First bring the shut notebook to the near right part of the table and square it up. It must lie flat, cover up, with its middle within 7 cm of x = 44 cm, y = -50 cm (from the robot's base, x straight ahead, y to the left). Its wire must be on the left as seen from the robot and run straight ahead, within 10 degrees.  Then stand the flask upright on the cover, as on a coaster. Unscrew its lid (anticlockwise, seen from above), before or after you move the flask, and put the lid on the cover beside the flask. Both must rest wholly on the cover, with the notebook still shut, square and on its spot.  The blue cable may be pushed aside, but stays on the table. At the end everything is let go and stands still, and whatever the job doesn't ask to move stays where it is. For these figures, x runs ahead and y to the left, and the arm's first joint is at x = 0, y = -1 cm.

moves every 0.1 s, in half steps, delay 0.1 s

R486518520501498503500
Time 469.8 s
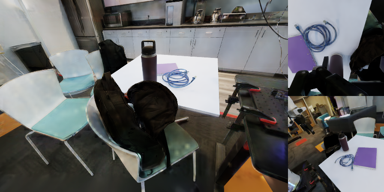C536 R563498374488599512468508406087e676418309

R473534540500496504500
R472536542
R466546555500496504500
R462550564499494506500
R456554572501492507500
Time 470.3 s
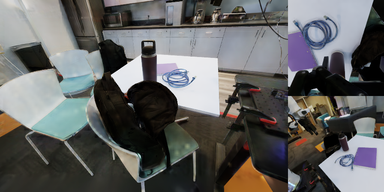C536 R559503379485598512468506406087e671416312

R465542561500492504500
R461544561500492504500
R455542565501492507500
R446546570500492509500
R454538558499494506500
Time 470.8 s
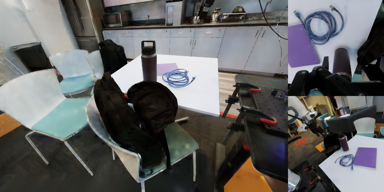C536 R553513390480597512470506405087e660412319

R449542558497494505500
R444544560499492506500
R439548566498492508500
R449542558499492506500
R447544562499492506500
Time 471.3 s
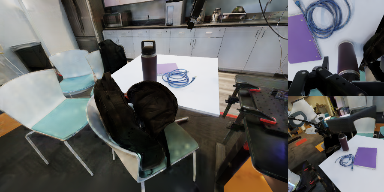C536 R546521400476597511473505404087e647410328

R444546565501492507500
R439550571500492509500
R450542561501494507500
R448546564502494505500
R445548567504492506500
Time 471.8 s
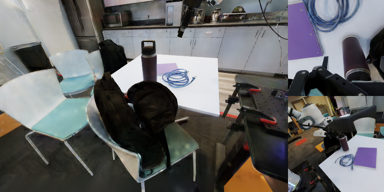C536 R539530409472595509475502403087e633411336

R438552573503492508500
R448544564504492506500
R448546566504494506500
R446548570504494506500
R443552577503492508500
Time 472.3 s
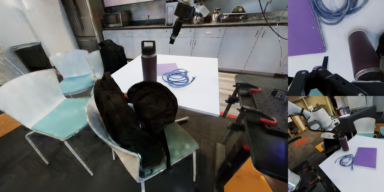C536 R531539418468594508478501402087e619415342

R449544567504494506500
R447548568503494508500
R442550568503494508500
R438554573504492511500
R447546564503494508500
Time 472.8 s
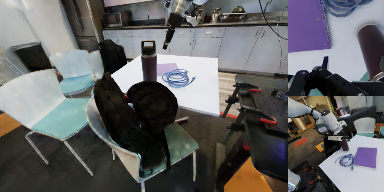C536 R523547428464593508481501402087e607422350

R444550565503494508500
R440552567502494510500
R434554571502492510500
R444546560502494510500
R441550561502494510500
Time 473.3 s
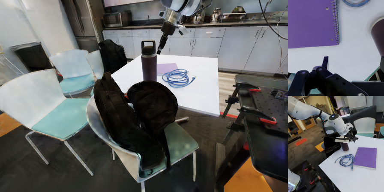C536 R515556438460591508483501401087e599432358

R438552559501492512500
R432554566501492512500
R443546557500492509500
R440550558499492511500
R434552558499492511500
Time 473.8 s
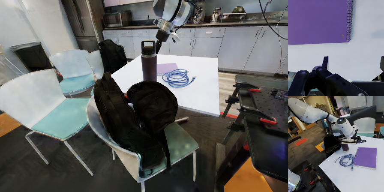C536 R507566447457590507486501401087e593443367

R428554561499492513500
R436546552499494511500
R435550551499494511500
R431550550499492511500
R430548547499492511500
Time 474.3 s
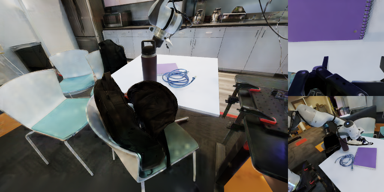C536 R498574455453588506488500401087e588456374

R435546545501492512500
R452536537500494509500
R456530528501494507500
R460522521501494507500
R462518516502494505500
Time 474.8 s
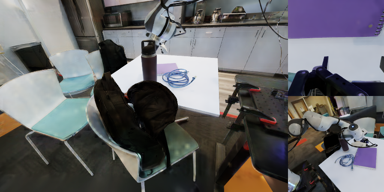C536 R490582460449586505490500401087e585469378

R466516513500494504500
R471514511500494504500
R473514510498494504500
R475514511
R475514511
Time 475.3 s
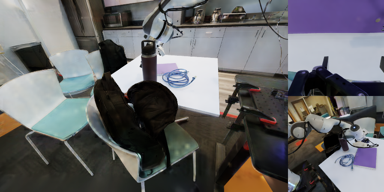C536 R485584461447585504492500400087e584475379

R480512511
R485510509
R490506507
R493504506
R494502504
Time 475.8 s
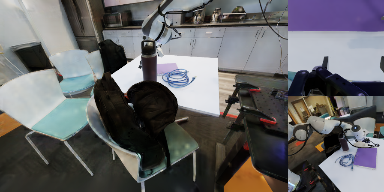C536 R483585462447584504493500400087e584479379

R496502505
hold
hold
hold
hold
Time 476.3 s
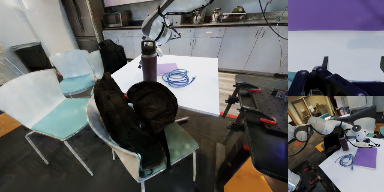C536 R483586463447584503493499400087e584481380

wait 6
R503520499
R504544500
R504560502
R502566505503500499500
R498556508
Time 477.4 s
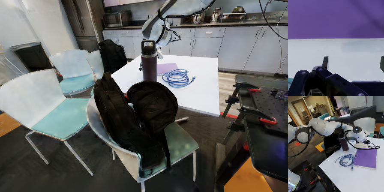C536 R484591462447585502493498400087e584484380

R493542510
R491524511
R491512511
R498502508
R505496503
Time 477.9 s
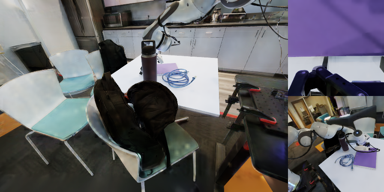C536 R484598462448585501494498400087e584490381

R517494501505498498500
R529496498504498495500
R545496494503494488500
R558494489504492482500
R570494490504488478500
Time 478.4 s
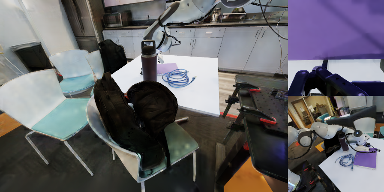C536 R486598462449586502494498400087e584489381

R584494490502486472500
R593498494500486471500
R597502500500486471500
R597504505501488474500
R594504510501488474500
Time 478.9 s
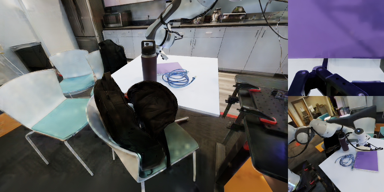C536 R496598463460592499502499400087e585484382

R591502513502488477500
R589500517502490477500
R586498524501492478500
R581498529499492482500
R580498537500496485500
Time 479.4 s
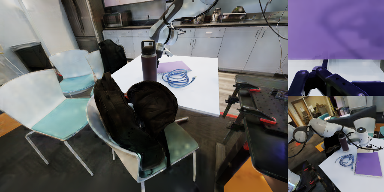C536 R509599468471596498508500400087e587482383

R577498542500500485500
R574500545500502487500
R571500546501504487500
R565500550501508489500
R560502552502510492500
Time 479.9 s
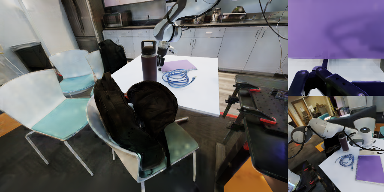C536 R522599475479598498507499400087e590482386

R557502553502512492500
R557504553502514492500
R557504553502516492500
R558504551501516494500
R562502548503516495500
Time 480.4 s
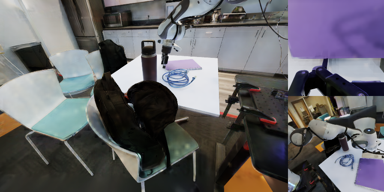C536 R532599484482598499499499400087e593484389

R564502547503518495500
R567500542501518494500
R568500540500520496500
R567500537500520496500
R570500534500522496500
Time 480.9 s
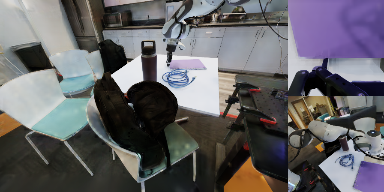C536 R544599492485599501487499401087e597485391

R570500530500524496500
R572500524500526496500
R573500518499528497500
R575500515501530498500
R574498512500528500500
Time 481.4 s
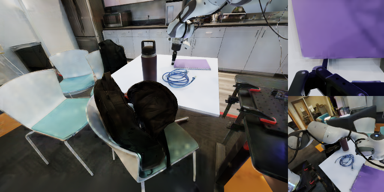C536 R556599497487599503473499404087e600485393

R500500500500500500500
R500500500500500500500
R491500496
R493500497
R495500497
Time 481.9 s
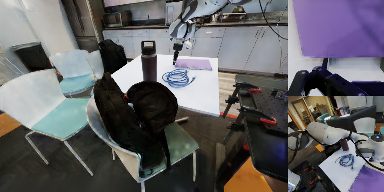C536 R559600498488599503469499405087e602484394

R495500497
R498494495
R502490492
R512490492
R521490492500502500500
R536490494500506500500
R547490498500512500500
R557492500502516501500
R558492503502518501500
R555492501502518501500
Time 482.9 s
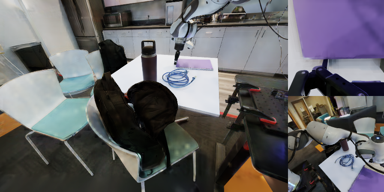C536 R563599499488599503467499406087e602483394

R549492498500516500500
R544492496502514501500
R539492496502514501500
R537492495502512501500
R537492495502512501500
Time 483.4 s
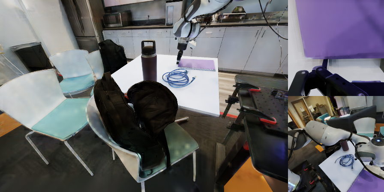C536 R569600500489599504461499408087e604481395

R537492497502512501500
R530492496500510500500
R525492494500510500500
R520492494502508501500
R519492493502506501500
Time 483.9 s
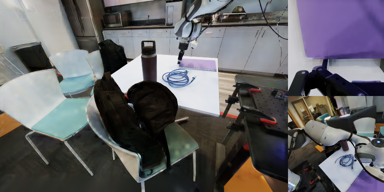C536 R571600500489599504458499409087e604480395

R519492493502506501500
R519492493501506503500
R516492494
R512494492
R506496492
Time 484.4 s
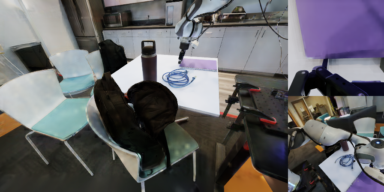C536 R573599500488599505455499410087e605478395

R501500494
R497502497
R496504498
R497504501
R497502503
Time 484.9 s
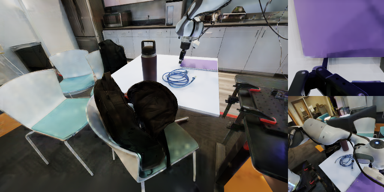C536 R574598499488599505455499410087e605477395

R498502504
R497500505
R497500505
R497500505
R497500505
R486486511
R473470516
R473430516
R477396512
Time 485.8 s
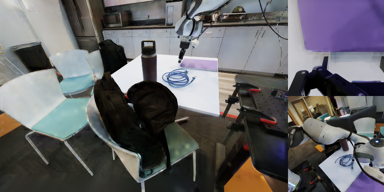C536 R572596501488599506457500410087e604475394

R474368484495506496500
R469354457492510494500
R461360423491512491467
R454372395491512491467
R451386376491512491470
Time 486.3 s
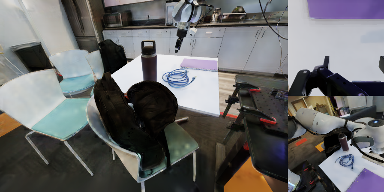C536 R563573500487599508455502411080e602463389

R452396366489514491480
R452400361489514491490
R453402362491514491500
R451404363491514491500
R451408363491514491500
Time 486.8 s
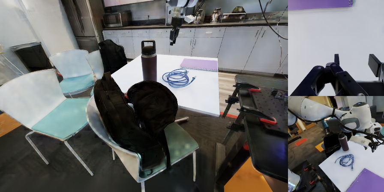C536 R548553481490599507450501413054e598445374

R450410365491512491500
R449412367493512490500
R459424382495512491500
R468434397495512491500
R475444411495510491500
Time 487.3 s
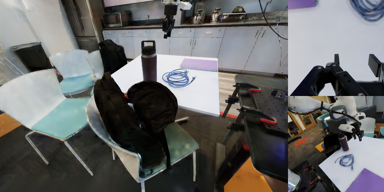C536 R533537459492600504445499416054e598433360

R490460436495510491500
R488462440497508492500
R484460435497510492500
R476454427497510492500
R481458436497508492500
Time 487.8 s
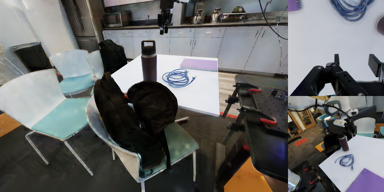C536 R526529447493600502442498418054e600428354

R479458435500508491500
R477458435500508491500
R473456428500508491500
R479462440499508493500
R478462437499508493500
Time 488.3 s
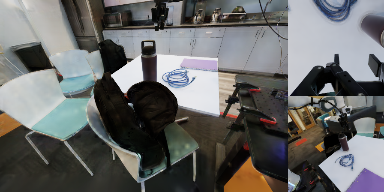C536 R518523435494600502440498420054e601425349

R475460436498508490500
R469458429498510490500
R474462442500508491500
R469464442502508492500
R469466444502508492500
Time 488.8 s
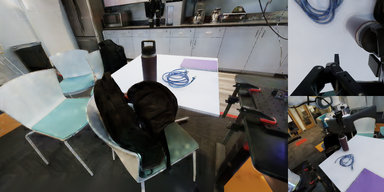C536 R511517423496600500438497422054e601424345

R469468444502508492500
R471470449502508492500
R483476466502508492500
R488482474502508492500
R492486479502506492500
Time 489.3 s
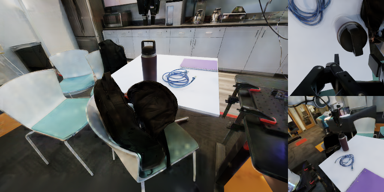C536 R503514412496600499436497423054e601423342

R491488481502506492500
R493490481503506493500
R491492485503506493500
R493492486504506491500
R494492489504506491500
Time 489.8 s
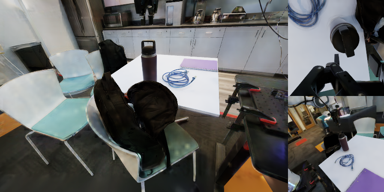C536 R501513408496600498435496424054e600423341

R494492489504506491500
R494494493503506493500
R498494499503504493500
R501494503503504493500
R502494505503504493500
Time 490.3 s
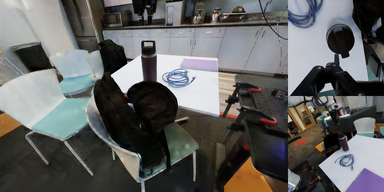C536 R499513406497600498435496424054e600423341

R502494505503504493500
R502494505503504493500
R500496504503504493500
R499498506
R499502506
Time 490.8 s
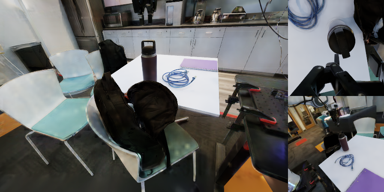C536 R500512405499600499434499425054e600423341

R499504506
R500504504
hold
hold
hold
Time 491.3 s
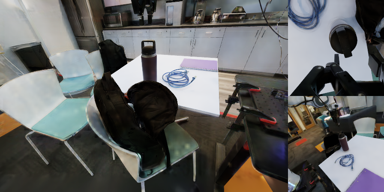C536 R500513406500600500433500426055e599424341

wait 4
R505522498499484502500
R509544500499466502500
R509566500499452502500
R507578503501448503500
R502564505501460503500
R500556504503472503500
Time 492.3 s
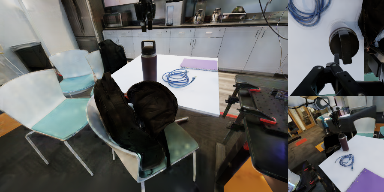C536 R501520406502600499449500414055e598425342

R498548504502482505500
R498542504502486505500
R500536504502488505500
R498532504502492505500
R498528504502494505500
